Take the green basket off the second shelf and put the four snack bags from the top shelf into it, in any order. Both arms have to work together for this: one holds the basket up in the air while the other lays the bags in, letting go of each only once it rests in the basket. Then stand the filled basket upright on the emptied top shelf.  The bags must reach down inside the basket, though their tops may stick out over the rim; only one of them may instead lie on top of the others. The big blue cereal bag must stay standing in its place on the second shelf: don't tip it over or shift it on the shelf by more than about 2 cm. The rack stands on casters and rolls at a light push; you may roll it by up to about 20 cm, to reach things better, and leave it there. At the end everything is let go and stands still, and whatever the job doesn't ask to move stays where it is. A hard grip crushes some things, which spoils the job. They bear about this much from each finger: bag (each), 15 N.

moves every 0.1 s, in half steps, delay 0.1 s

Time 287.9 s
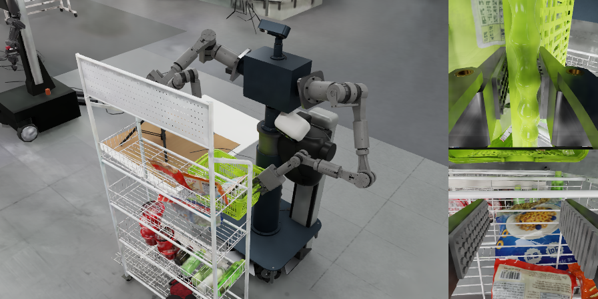C534 R474758639507600494580490440053e428715690 L533835649448578533565562456018e643768589

R438450410465500513500
R438456408465500513500e483488509
R438460406465500513500e487498509 Le503506512
R440464408467500513500 Le503506512
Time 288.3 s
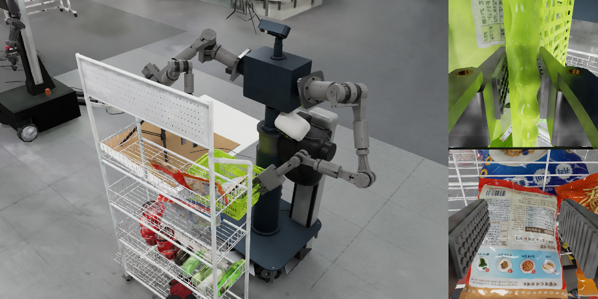C534 R460747618498594466581482444053e424709692 L533835649448578533565562456017e643768589

R438468408467502515500
R438474404469502513500
R440478404469500511500
R446494411475500508500
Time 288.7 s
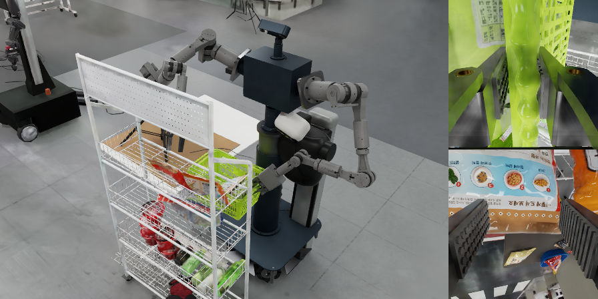C534 R447739596489581442583476450053e421710694 L533834649447578533565562456017e643769590

R451508415481500506500
R468532431492502501500e525524488
R485552444e536522479
R495550461507498495500
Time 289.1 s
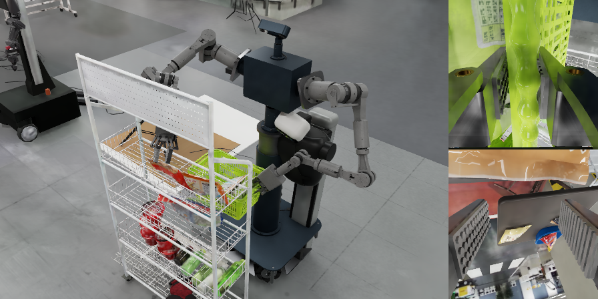C534 R438743578485573434583473452053e423714694 L533834649447578533565562456017e644769591

R500542476509496495500 Le503506512
R511526507511488493500 Le503506514
R527514535513480489500
R528510549515480487500
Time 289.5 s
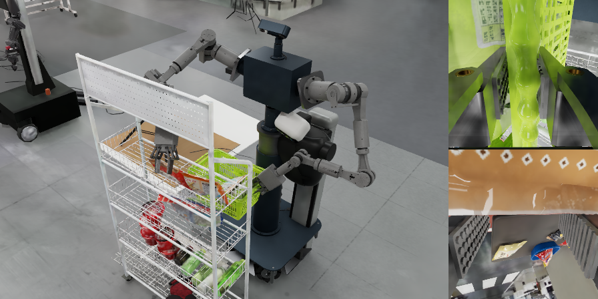C534 R439751576492578438585473455053e426715691 L533834649448578533565562456017e644769592

R529508559519480488500
R530506571523490486500
R531504581528502484500
R527500577525506486500
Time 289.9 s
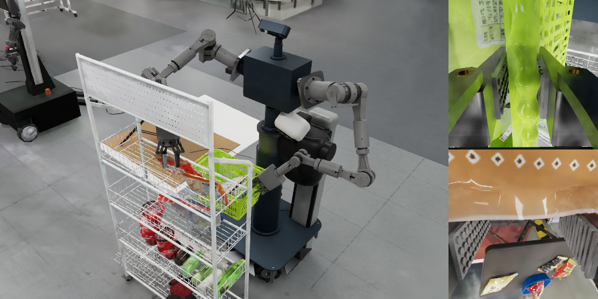C534 R446754589508587450587470461053e423714693 L533834649448578533565562456017e644769592

R524498570523508488500
R514486545517510491519
R504474522509510493519 Le503506512
R497454512505514492513 Le503506514
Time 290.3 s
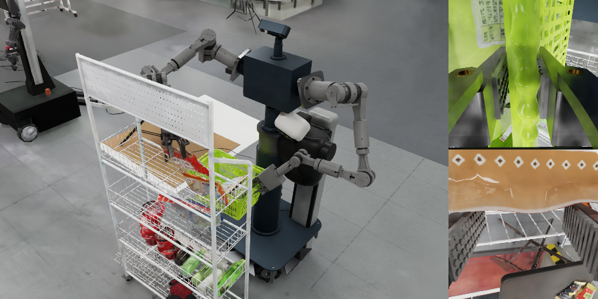C534 R451752605514593466581470450063e422711693 L533834649448578533565562456017e644770592

R491438505503520490500
R497442506507534485500
R503452512512548479500
R511460517514558475500
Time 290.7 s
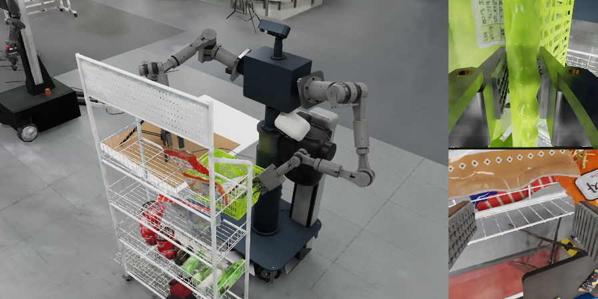C534 R450741607516593468563465431070e423705691 L533834649447578533565562456017e645770594

R514466521519568472500
R518470524521578468500
R520472526523586466500e528516482
R520478526523582466500e530522483
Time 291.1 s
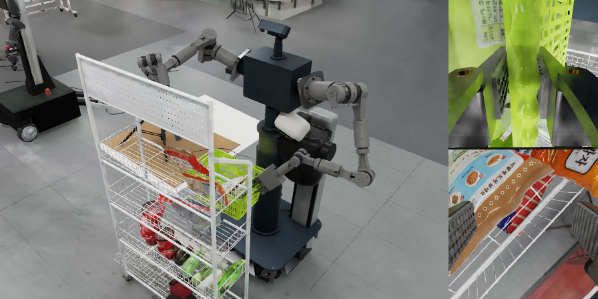C534 R453734611520594472515468406070e425703689 L533834649447578533565562456017e645770594

R522482522521574468500 Le503506512
R516486518516560475500 Le503506514
R515488515512548479500
R509492511509532487500
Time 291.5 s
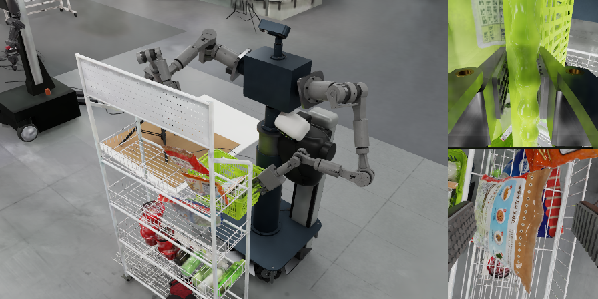C534 R457729617526593473450490414070e430707686 L533834649447578533565562456017e646771595

R505496507505516492500
R504498502502508496500
hold
hold
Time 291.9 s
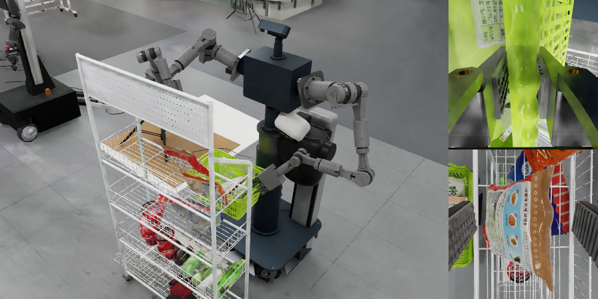C534 R458729618528592473439495421070e431709686 L533834649447578533565562456017e646771595

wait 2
R496512500
R490524499
R482552496502500498500
R474576494504500496500
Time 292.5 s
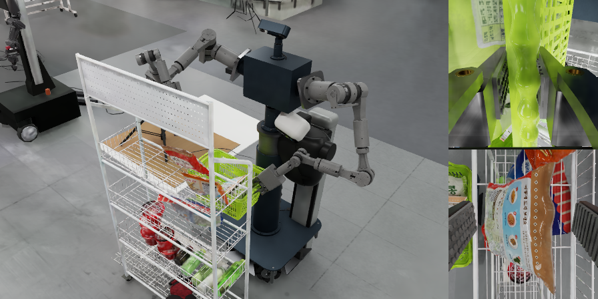C534 R457732618529592473439496421070e431711687 L533834649447578533565562456017e646771596

R480588498509500493500
R488592499511500491500
R505576507513500491495
R519556514513500493495
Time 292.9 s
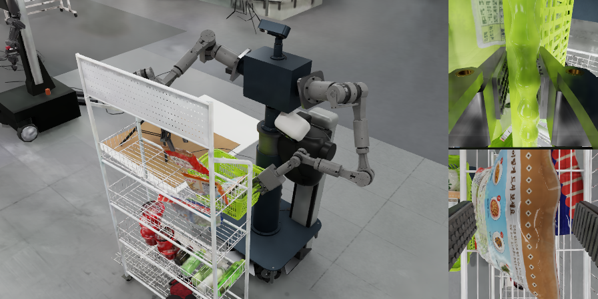C534 R453750617533592479439504421070e430720690 L533834649447578533565562456017e646771596

R531524531509500495495
R540500550507500495495
R540492552500498498495
R538490550498498502495e522540506
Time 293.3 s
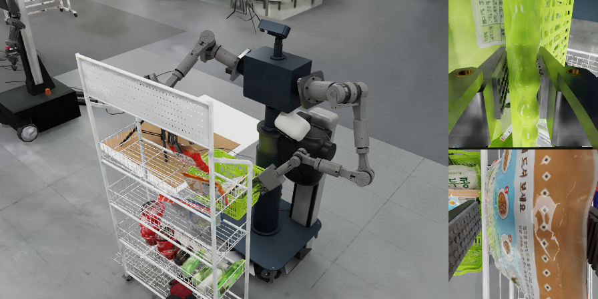C534 R460755625536592485439511421063e432726692 L533834649447578533565562456017e646771596

R529492537498500502495e522530502
R522494522498500500495
R509498511498500500495
R502500502500500500495
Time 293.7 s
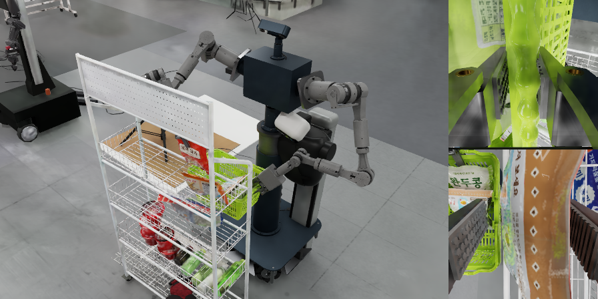C534 R465753632536592483440509421055e435732692 L533834649447578533565562456017e646771596

R500500500500500500495
R500500500500500500495
R500502500500500500495
R500500500500500500495
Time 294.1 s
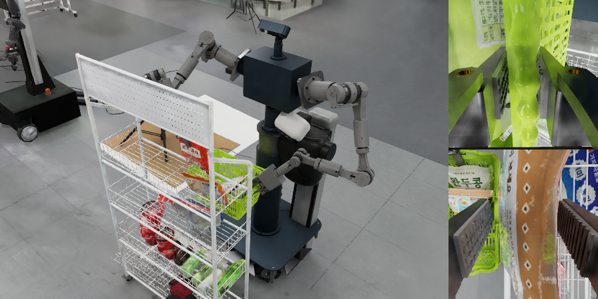C534 R466753632536592483440509421049e435732693 L533834649447578533565562456017e646771596

R500500500500500500495
R500500500500500500495
R500500500500500500495
R500500500500500500495
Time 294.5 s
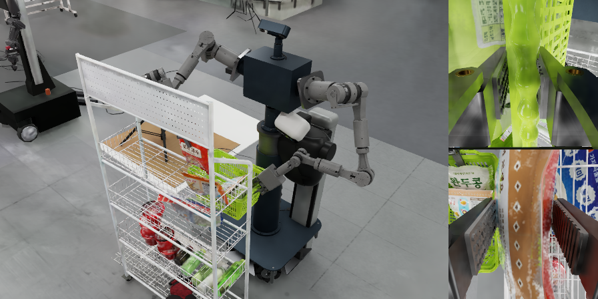C534 R466753632536592483440509421041e435732693 L533834649447578533565562456017e646771596

R500500500500500500495
R500500500500500500495
R500500500500500500495
R500500500500500500495
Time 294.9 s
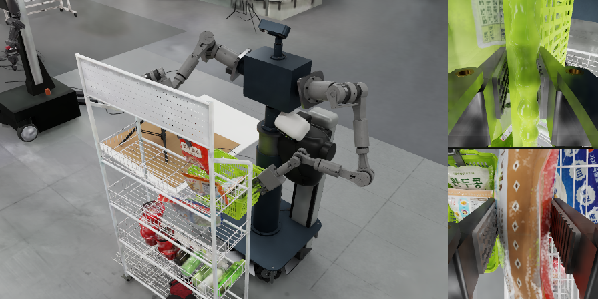C534 R466753632536592483440509421037e435732693 L533834649447578533565562456017e646771596

R500500500500500500495
R500500500500500500495
R500500500500500500509
hold
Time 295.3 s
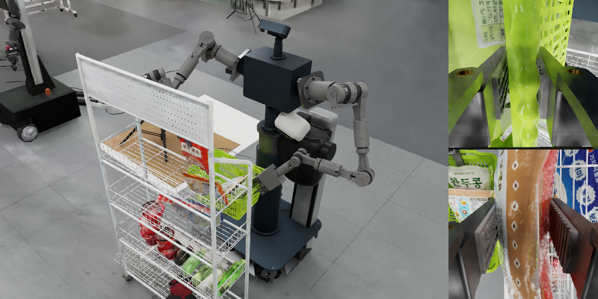C534 R466753632536592483440509421035e435732693 L533834649447578533565562456017e646771596

R502494500
R500486500
R500474500
R500464500
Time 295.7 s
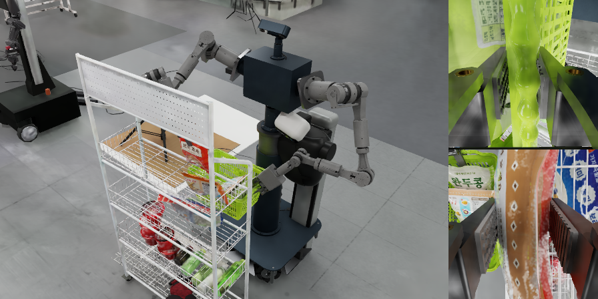C534 R466751632536592484440509421035e435731692 L533834649447578533565562456017e646771596

R500472498
R500482498
R500490500
hold
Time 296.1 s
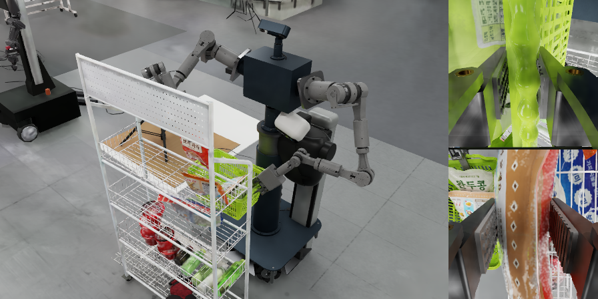C534 R466746632536592484440509421035e435728690 L533834649447578533565562456017e646771596

hold
hold
R501500506500494500500
R505500514500490500500
R509500529502478500500
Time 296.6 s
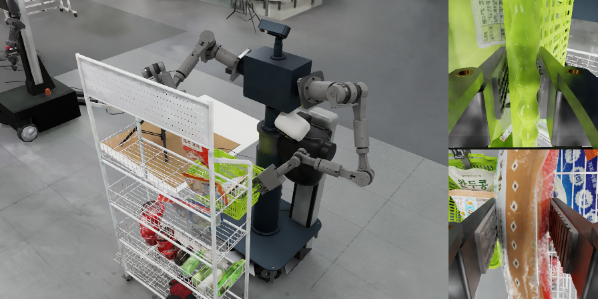C534 R466746633537592485442510419035e435727690 L533834649447578533565562456017e646771596

R514498541502464500500
R517498554502452500500
R522500566504440500500
R524500572504432500500
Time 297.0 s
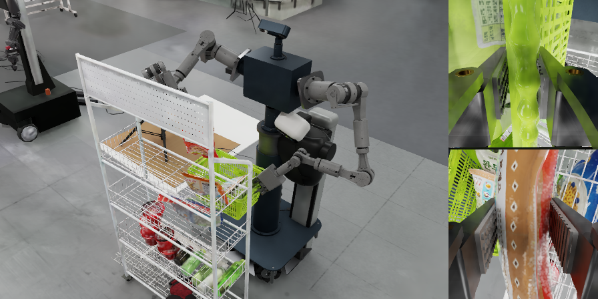C534 R470745644540592498471511405035e434726690 L533834649447578533565562456017e646771596

R525498577504428500500
R525498577504426500500
R525498575504426500500
R525502577504426502500e505486492
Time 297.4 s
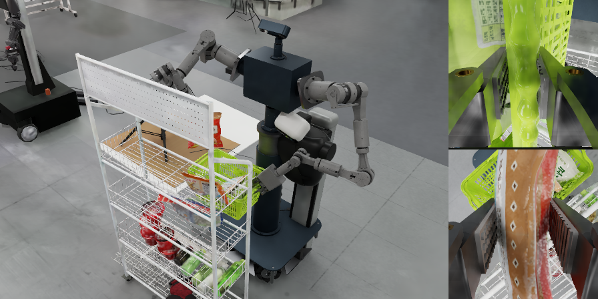C534 R475745661534591523527514405035e435723688 L533834649447578533565562456017e646771596

R527508577504426500500e505490494
R512506541504460502500e498492498 Le498502502
R513528537502466502500
R519552562502444500500
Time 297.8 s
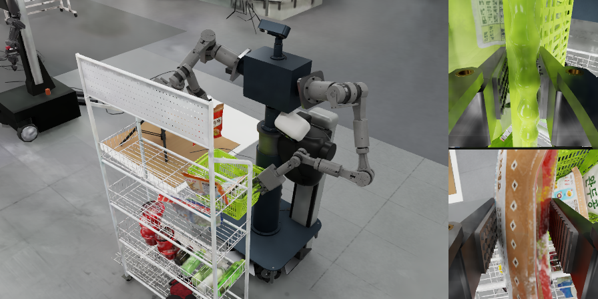C534 R480747674519591537565516426035e437722688 L533834649447578533565562456017e646771596

R523582556504450500500e496536520
R520604542502464500500e481538530
R505620531502478502500
R507630517502490500500
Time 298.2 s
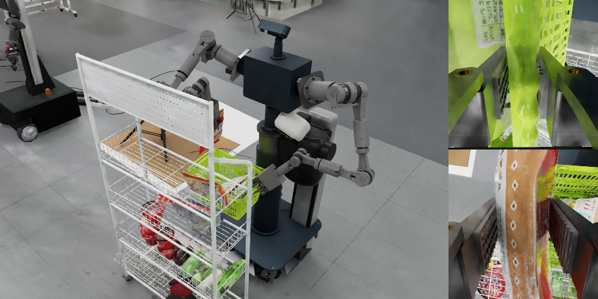C534 R484766684507590542586517451035e437730692 L533834649447578533565562456017e646771596

R505632510
R503632506
R502624504
R501614506
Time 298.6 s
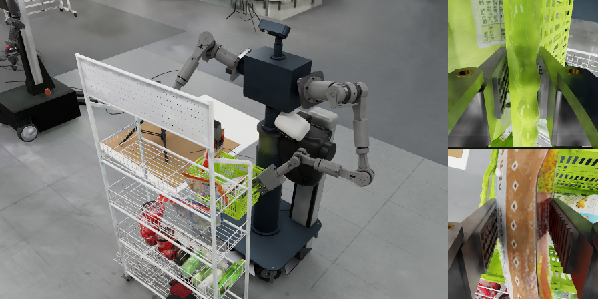C534 R485794685505590542587516454035e436742701 L533834649447578533565562456017e646771596

R502592504
R502574504
R502566502
R502562504
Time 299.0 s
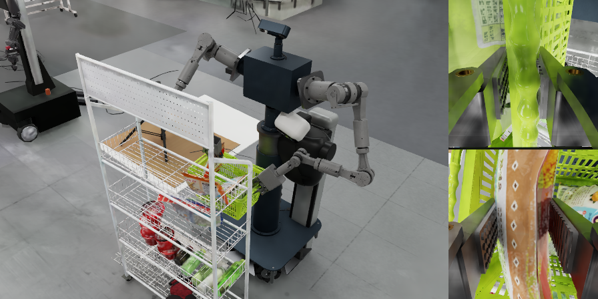C534 R485814685505590543587517454035e437749706 L533834649447578533565562456017e646771596

R502560504
R502560502
R502546502
R502530502
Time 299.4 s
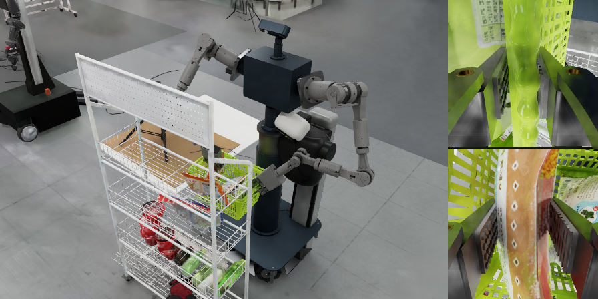C534 R485827685505590543587517453035e438752708 L533834649447578533565562456017e646771596

R502514502
hold
hold
hold
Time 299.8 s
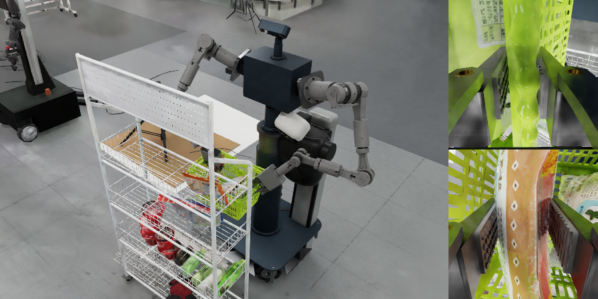C534 R486830686505590543587517453035e439753709 L533834649448578533565562456017e646771596

R500508500
R500514500
R500508500
hold
hold
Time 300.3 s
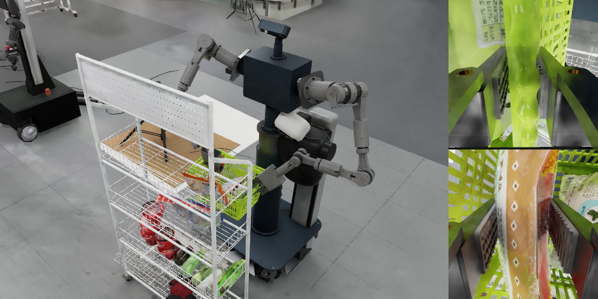C534 R486831686505590543587517454035e440754709 L534835649448579533565562455017e646771596

hold
R500500500500500500522
R500500500500500500522
R500500500500500500516
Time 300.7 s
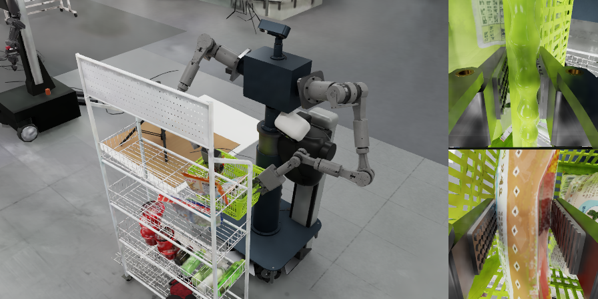C534 R486831686505590543587517454040e440754709 L534835649448579533565562456017e646771596

hold
hold
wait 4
R501488494
R501476486
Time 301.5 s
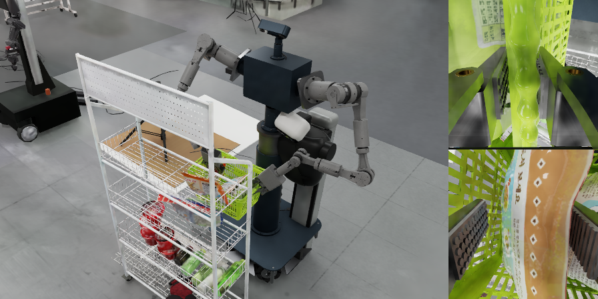C534 R486831686505590543587517454055e440753708 L534835649448579533565562456017e646771596

R503452472
R504430460
R504418452494502499500 L496502504
R506414452490504499500 L491504507
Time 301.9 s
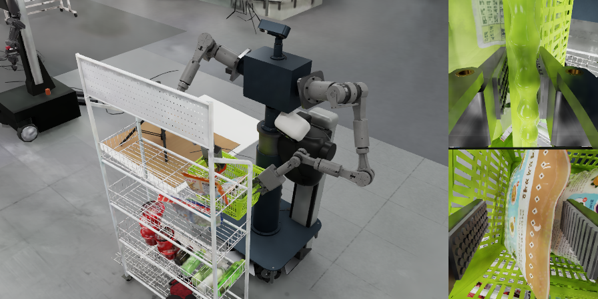C534 R486819680505590543587517454055e440748703 L533835649448578533565562456017e645771596

R505402448488506497495 L481506514
R503392442486506497495 L472508520
R504382438482508496500 L463508529500498498490e461522533
R506374436480510496500 L457510532e455522536
